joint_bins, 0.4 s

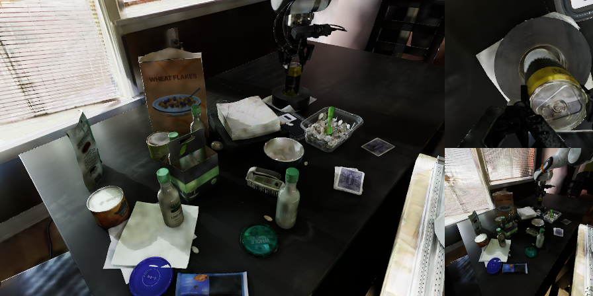R joints -30 55 -12 -66 11 119 -4, 596 -475 140, -2 -1 -100, 62 79 -2, 54. Camera 191 501 540, 50 -62 -60, -80 -60 -5

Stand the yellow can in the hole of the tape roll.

128 131 128 129 128 131 128 40
